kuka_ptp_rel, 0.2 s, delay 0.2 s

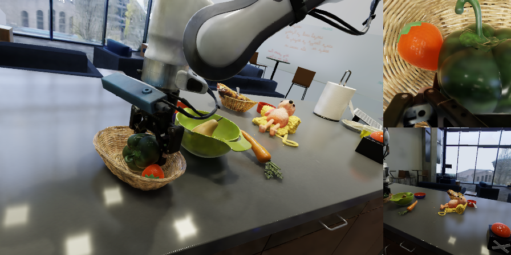R joints 8 23 37 -118 -18 136 121, 416 413 34, -1 0 -100, 91 42 -1, 75. Camera -6 574 314, 79 -47 -39, -41 -88 23

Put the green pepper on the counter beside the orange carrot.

PTP_REL {A1 0.11, A2 0.08, A3 -0.08, A4 0.14, A5 0.01, A6 -0.19, A7 0.01}
GRIP(33.0)
